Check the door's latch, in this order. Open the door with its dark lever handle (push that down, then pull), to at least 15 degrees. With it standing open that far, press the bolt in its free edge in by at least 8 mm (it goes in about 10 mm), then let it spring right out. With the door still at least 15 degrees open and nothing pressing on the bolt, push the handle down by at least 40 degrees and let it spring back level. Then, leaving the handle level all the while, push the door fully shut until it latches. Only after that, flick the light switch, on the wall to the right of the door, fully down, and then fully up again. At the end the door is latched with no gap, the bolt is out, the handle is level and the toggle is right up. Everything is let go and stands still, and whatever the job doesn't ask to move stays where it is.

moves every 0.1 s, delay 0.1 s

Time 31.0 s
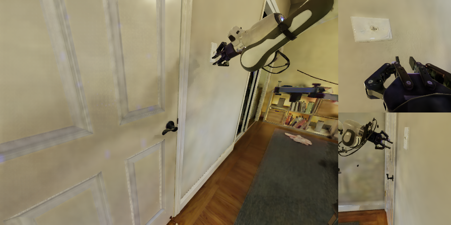C520 R572494464462535586510594466036e635448315

R536455552509507510500
R527464543508505509500
R519473534507503507500
R506486520504501505500
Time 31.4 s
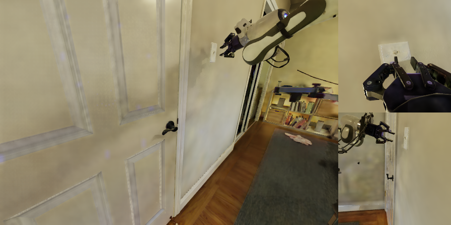C520 R587479479469524592500597475041e638451320

R498495510503499504500
R494500503501498503500
R494501499501498503500
R496501498501498502500
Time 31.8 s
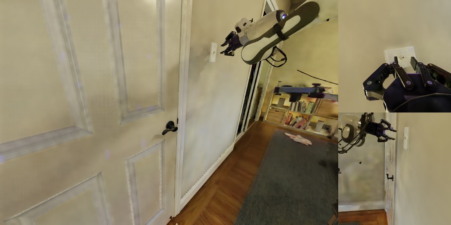C520 R587477482469522593498597476041e638453323

R497501498
R498502498
R499502498
hold
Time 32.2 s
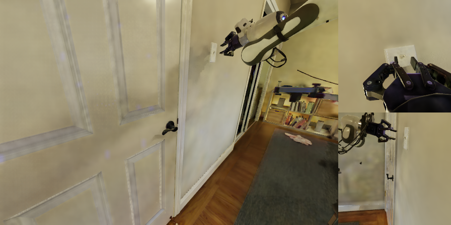C520 R587477482467520592497597477041e638454324

hold
hold
hold
hold
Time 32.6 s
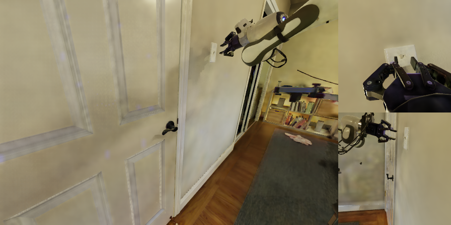C520 R586477482467520592497597478041e639454324

hold
R496501508503500502500
R491501518508500503500
R488503525510500504500
R487504530510501504500
R487504528508501503500
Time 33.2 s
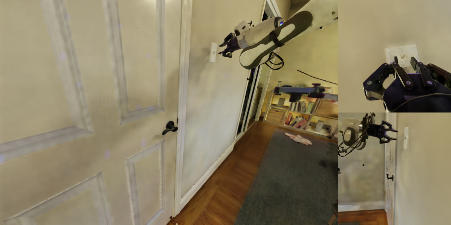C520 R585479485466514593494598483041e637459328

R487501525505501502500
R489498522504501501500
R491496520503502501500
R496496516
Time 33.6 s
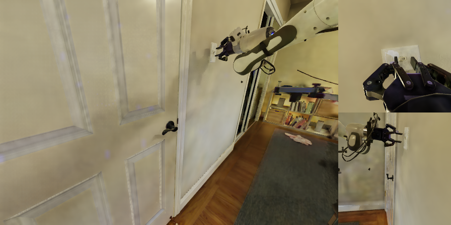C520 R582480490465510593494599487041e635465333

R498497513
R499498509
R499498507
R499503506499502500493
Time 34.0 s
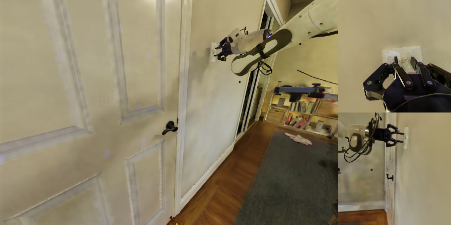C520 R581480492465508593493599489041e634469335

R500509506499502500493
R499515505499502500485
R498519504499501500491
R497518503500501500485
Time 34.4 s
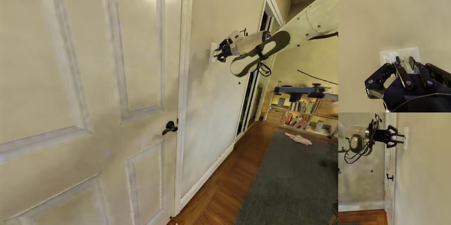C520 R582482493466507594492599489025e633470336

R497524502499501499493
R496523502499501499494
R495522501
R496508500499500499510
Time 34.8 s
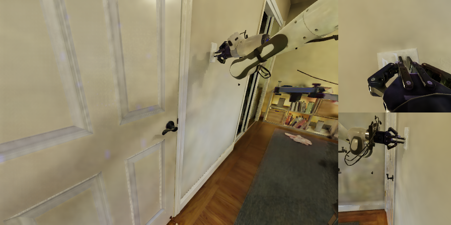C520 R582484494466506594491599490018e633471336

R496501499498500498510
R497495499498500498517
R498489498498500498508
R498489498498500498507
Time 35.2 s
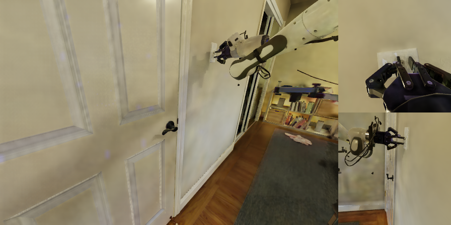C520 R582483494466506594491599491036e633471337

R498492498497501498500
R499496498497501498500
R499498498497500498500
R499499498497500498500
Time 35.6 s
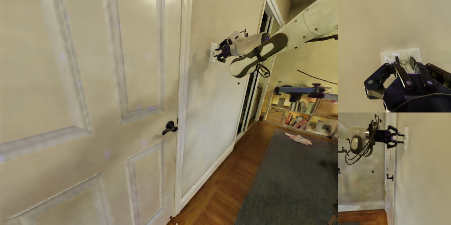C520 R582482494466506594491599491035e633471336

R499499498497500498500
R499499498
R500499498
R500500498
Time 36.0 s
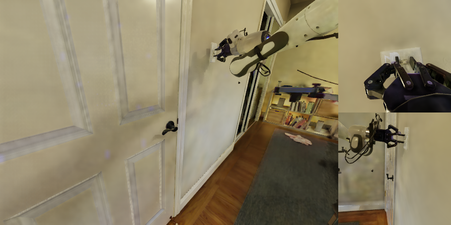C520 R581481494466508594493599489035e633470336

R501502498
R502503499
R502504499
R502503499
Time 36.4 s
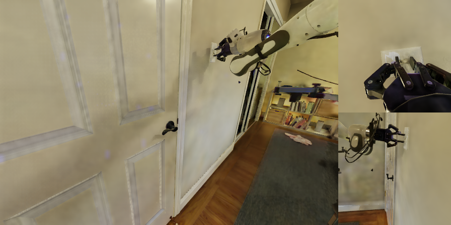C520 R581481493466509594493599488035e633470336

R501501499
hold
R500498499
hold
